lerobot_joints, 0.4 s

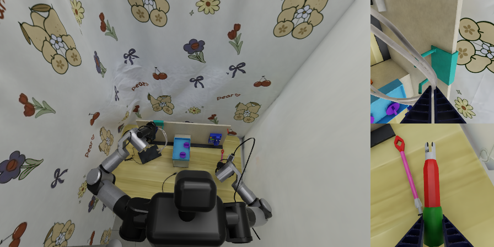R joints -16 -42 24 -122 -18 93 -22, 360 -292 79, 42 -22 -88, -47 -88 0, 26. L joints -52 66 -26 -109 59 68 -42, 544 200 323, 68 -20 -71, 71 -3 70, 6. Camera -82 22 1413, 52 -1 -85, 2 -100 2
{"right_j1.pos": -15.8, "right_j2.pos": -42.3, "right_j3.pos": 23.6, "right_j4.pos": -121.7, "right_j5.pos": -17.9, "right_j6.pos": 93.2, "right_j7.pos": -21.9, "right_grip.pos": 25, "left_j1.pos": -51.8, "left_j2.pos": 65.6, "left_j3.pos": -25.7, "left_j4.pos": -108.8, "left_j5.pos": 58.7, "left_j6.pos": 67.8, "left_j7.pos": -41.6, "left_grip.pos": 6}

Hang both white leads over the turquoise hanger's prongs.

{"right_j1.pos": -15.8, "right_j2.pos": -42.3, "right_j3.pos": 23.6, "right_j4.pos": -121.7, "right_j5.pos": -17.9, "right_j6.pos": 93.2, "right_j7.pos": -21.9, "right_grip.pos": 0, "left_j1.pos": -54.4, "left_j2.pos": 63.4, "left_j3.pos": -26.8, "left_j4.pos": -104.1, "left_j5.pos": 58.7, "left_j6.pos": 67.2, "left_j7.pos": -39.1, "left_grip.pos": 1}
